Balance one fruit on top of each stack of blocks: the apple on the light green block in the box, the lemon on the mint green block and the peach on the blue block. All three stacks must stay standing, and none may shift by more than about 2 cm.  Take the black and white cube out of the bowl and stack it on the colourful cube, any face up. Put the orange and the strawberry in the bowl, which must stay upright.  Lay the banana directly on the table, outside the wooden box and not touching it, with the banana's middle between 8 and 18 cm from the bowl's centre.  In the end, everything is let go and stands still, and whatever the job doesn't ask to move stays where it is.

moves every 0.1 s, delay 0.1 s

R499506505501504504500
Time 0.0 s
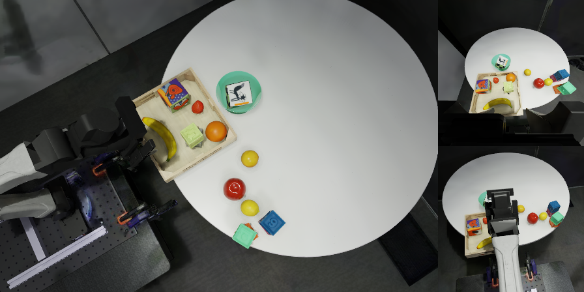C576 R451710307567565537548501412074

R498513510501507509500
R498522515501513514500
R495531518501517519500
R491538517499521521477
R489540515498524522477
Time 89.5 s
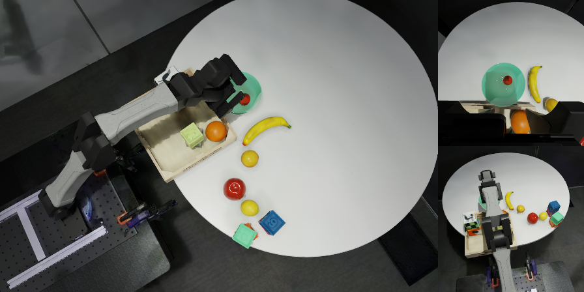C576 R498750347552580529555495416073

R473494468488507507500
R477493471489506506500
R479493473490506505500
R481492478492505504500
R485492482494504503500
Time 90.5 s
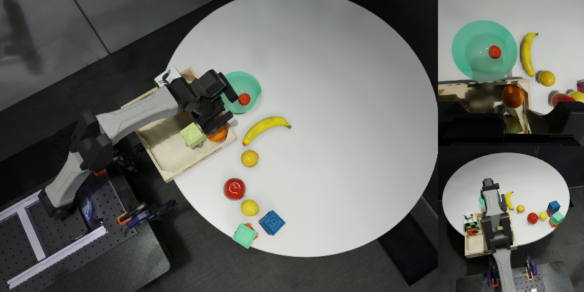C576 R488759333541591506548484414073

R496493493498501500500
R497492494499501500500
R497491494
R497491495
R497491495
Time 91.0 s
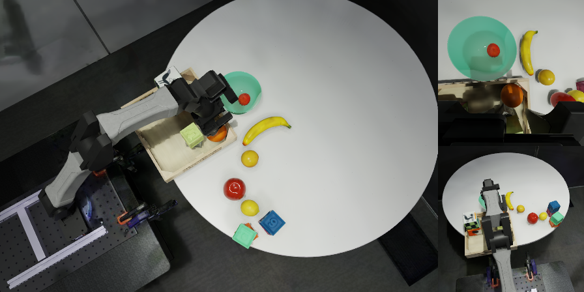C576 R487760332541591504548483414073

R497491495
R497491495
R497491495
R497492496
R498491497
R500490498
R501490500
R502493501
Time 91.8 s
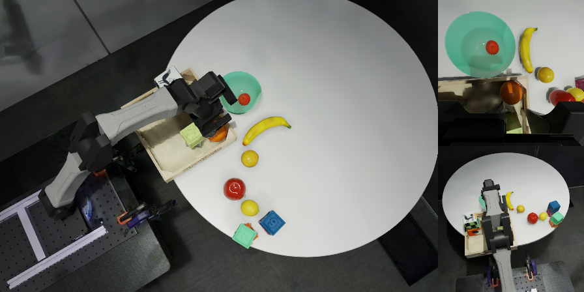C576 R486759330540592503547482414073

R501498501
R500502501
R500503501
R500503501
R500503501
R500503501
R500502501
R500502501
R500502501
R500502501
R500502501
R500502501
R500502501
R500502500
R504510500
R507517500
R510525501
R511529500
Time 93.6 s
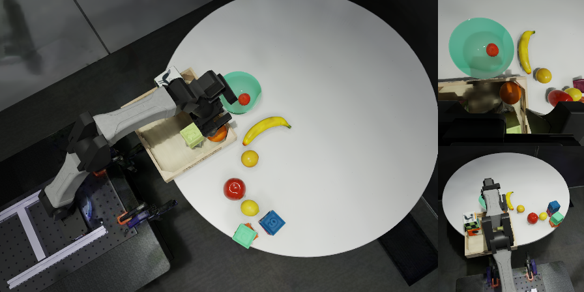C576 R487758331541591504547482413073

R512528500
R510520500
R510516501
R509514501
R509515501
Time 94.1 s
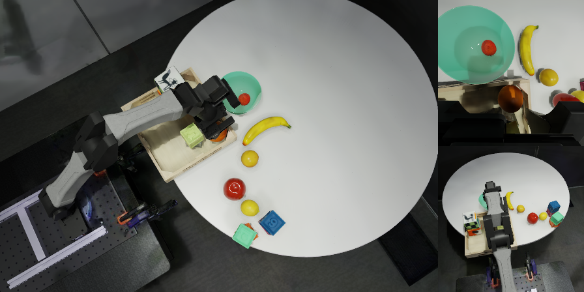C576 R489765330540591503546482413073

R509515501
R509516500
R509515501
R509512501
R509508502
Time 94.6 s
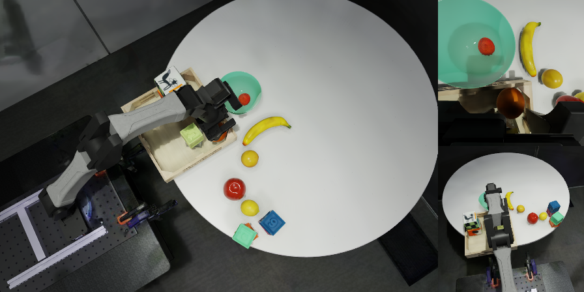C576 R490769330540592502546482413073

R508505502
R508503503
R507503502
R507504502
R506504502
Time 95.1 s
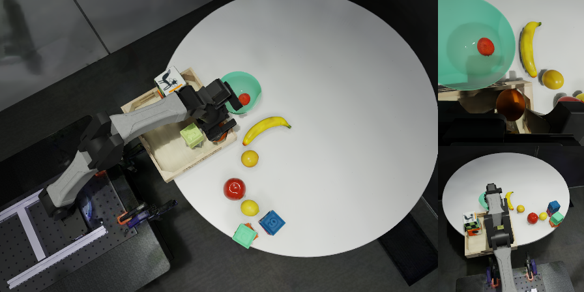C576 R490770330540592502546482413073

R505504502
R503503501
R502501501
hold
hold
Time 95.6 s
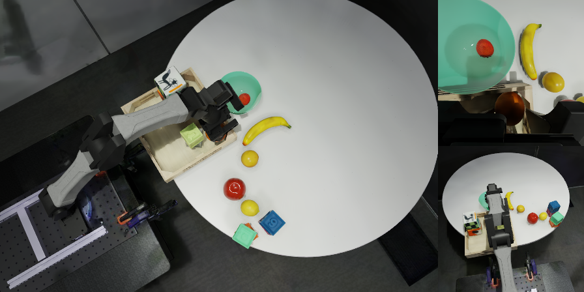C576 R492771330541591503547482413073

hold
hold
hold
R499501500499501500495
R499500500500501500495
R499500500500501500493
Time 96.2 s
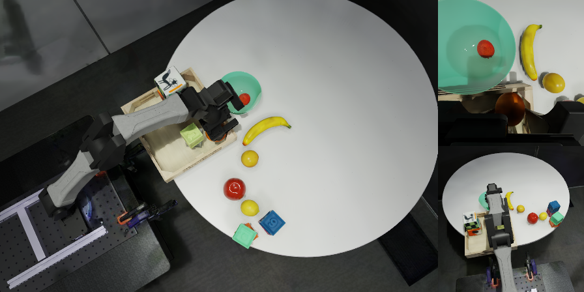C576 R492771331541591504547483413070

R499500500499501500493
R499500500499501500495
R499500500499500500493
R499500499499500500495
R499500498499501500495
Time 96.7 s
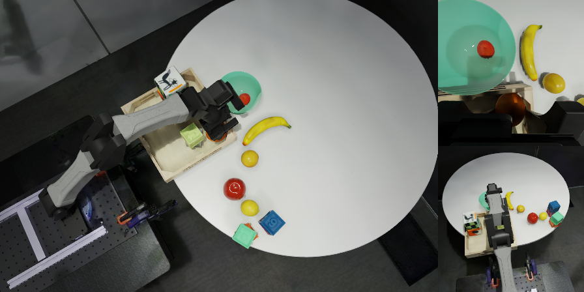C576 R492771331541591504547483413065

R499500498499501500507
R499500498
R499500498
hold
hold
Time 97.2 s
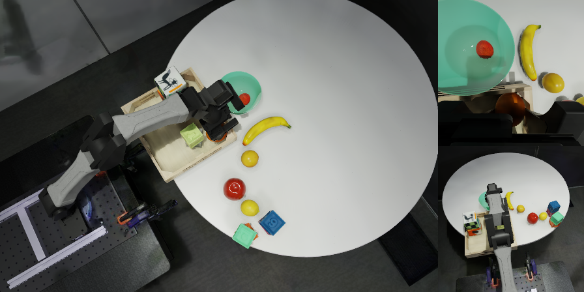C576 R493771331542591503546482413065

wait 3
R502483502502499497500
R506466505505499494500
R505449507507498491500
R504432510509498489500
R501415512512496486500
R499408513514495485500
R493415516515492486500
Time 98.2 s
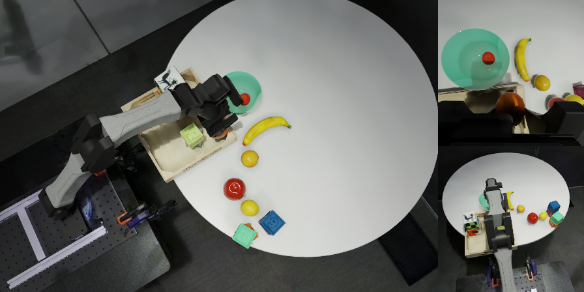C576 R493757331548587508545483412065

R490425522515489487500
R495440532516485487500
R502450541517483486500
R513468547516483486500
R520481549515484486500
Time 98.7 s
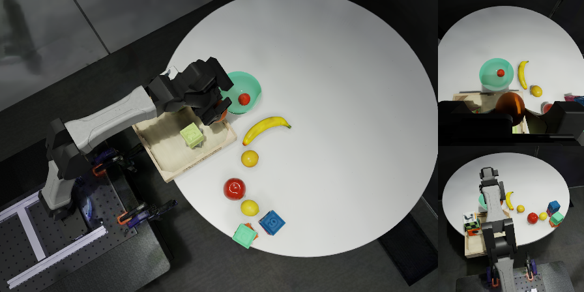C576 R492735338558577526551490415065

R524489548514485486500
R528500549513486487500
R530508549511487488500
R531508549511487488500
R523498539510490489500
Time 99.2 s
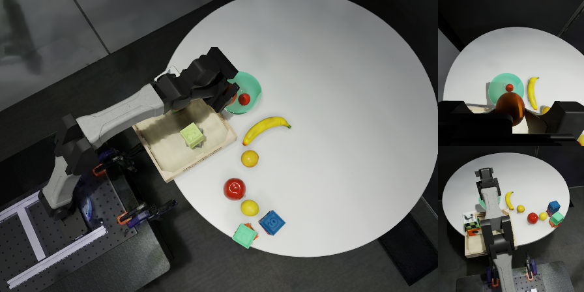C576 R500739351561567542560494421065

R522497537510490488500
R522497537510491488500
R525501538509491488500
R519502533508492490500
R514503528506493492500
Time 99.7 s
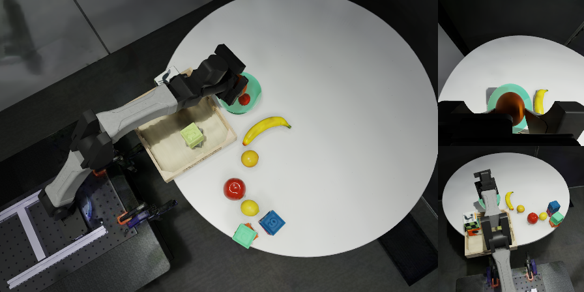C576 R508746360563559550565495424065

R511499524506493492500
R512495524506494492500
R511494522506494492500
R509492520505494493500
R507493518505495493500
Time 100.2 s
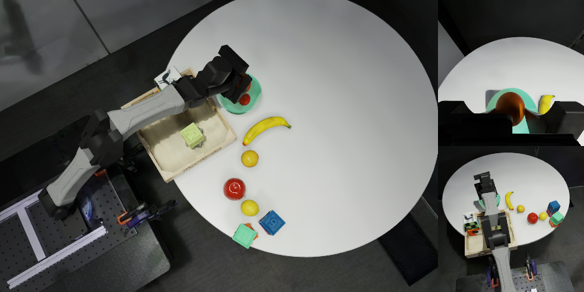C576 R511752365563556553567495426065

R505494517504495494500
R505495516504495494500
R504498515504495494500
R504498515504495495500
R503495514504495495500
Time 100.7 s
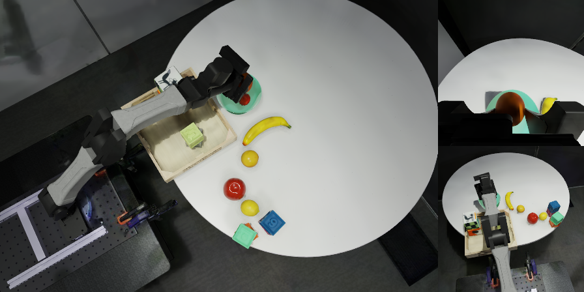C576 R513753366564554554567494426065

R502495513503495496500
R501494512503496496500
R501493512503496496500
R501492512503496496500
R501492511503496496500
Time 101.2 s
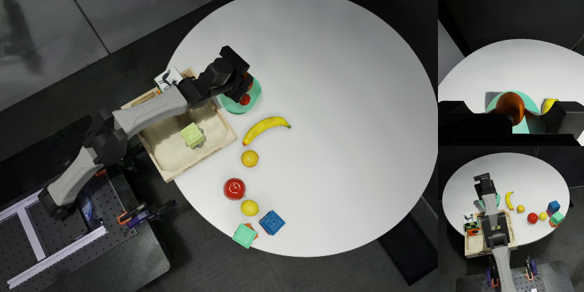C576 R513754367564554555568494427065

R501493510502496496500
R501495507501497497500
R501497504
R501499501
hold
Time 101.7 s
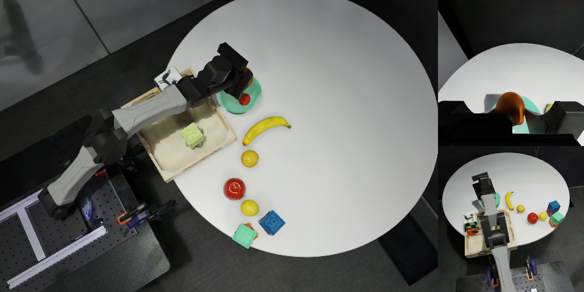C576 R513753370564550558570493429065

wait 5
R500505496502502504500
R499510494505504507500
R496516492508506512500
R492521491510507517500
R493527489508507516500
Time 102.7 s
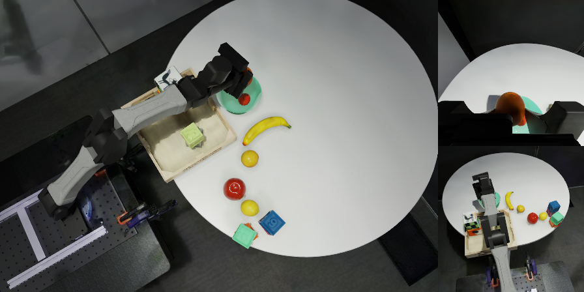C576 R513753370563550560569499428065

R494528490505505513500
R494527492503504510500
R494524495502502507500
R494522496501502506500
R496520496501502504500
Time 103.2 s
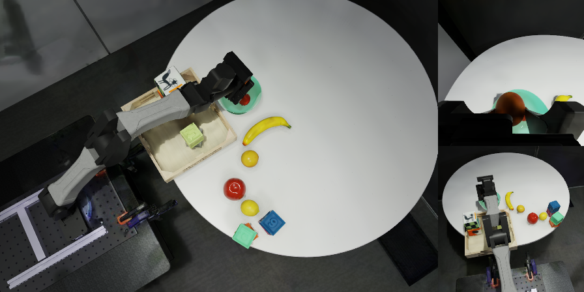C576 R512758369560552560566510425065

R497520496500501504500
R497520496500501504500
R496521496500501504500
R497517495500501503500
R497513495500501503500
